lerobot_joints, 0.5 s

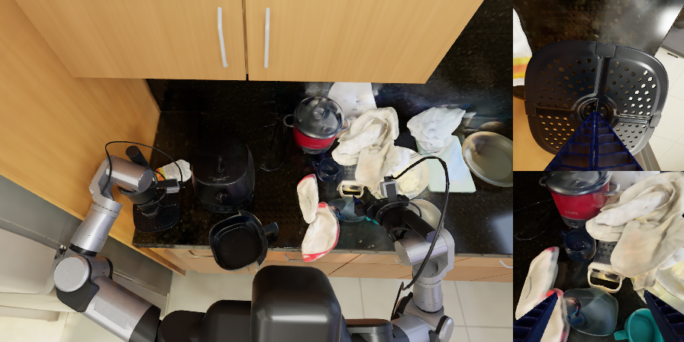R joints -19 -47 -27 -131 -59 91 -81, 442 -325 187, 78 19 -59, 24 -97 0, 103. L joints -66 84 -43 -84 93 99 137, 390 402 133, 0 -2 -100, -92 -39 1, 4. Camera 57 36 1122, 44 2 -90, 3 -100 -1
{"right_j1.pos": -18.8, "right_j2.pos": -47.4, "right_j3.pos": -27.3, "right_j4.pos": -130.7, "right_j5.pos": -58.8, "right_j6.pos": 91.1, "right_j7.pos": -80.8, "right_grip.pos": 100, "left_j1.pos": -66.4, "left_j2.pos": 84.0, "left_j3.pos": -42.9, "left_j4.pos": -84.3, "left_j5.pos": 92.6, "left_j6.pos": 99.0, "left_j7.pos": 137.1, "left_grip.pos": 3}

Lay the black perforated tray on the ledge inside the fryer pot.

{"right_j1.pos": -18.8, "right_j2.pos": -47.4, "right_j3.pos": -27.3, "right_j4.pos": -130.7, "right_j5.pos": -58.8, "right_j6.pos": 91.1, "right_j7.pos": -80.8, "right_grip.pos": 100, "left_j1.pos": -64.8, "left_j2.pos": 93.4, "left_j3.pos": -43.9, "left_j4.pos": -99.8, "left_j5.pos": 98.5, "left_j6.pos": 93.0, "left_j7.pos": 128.4, "left_grip.pos": 0}
